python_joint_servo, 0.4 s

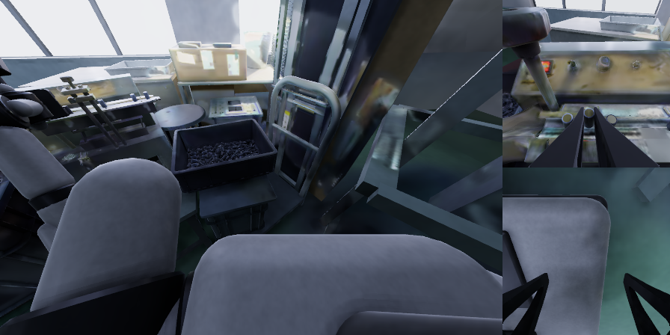R joints 56 20 3 -134 2 75 -1, 153 -199 -261, 0 1 -100, 0 -100 -1, 89. L joints -11 35 59 -115 27 68 -8, 472 643 336, 79 57 -25, 59 -81 1, 12. Torso joints 280. Base. Camera 63 60 505, 70 -1 -72, 0 -100 1
right.servo_j([0.971, 0.348, 0.054, -2.332, 0.030, 1.303, -0.026])
right.gripper.move(0.089)
left.servo_j([-0.188, 0.605, 1.029, -2.004, 0.468, 1.184, -0.138])
left.gripper.move(0.012)
torso.move(0.280)
base.move(0.000, 0.000, 0.000)

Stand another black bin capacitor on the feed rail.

left.servo_j([-0.169, 0.595, 1.029, -2.010, 0.467, 1.165, -0.138])
left.gripper.move(0.000)
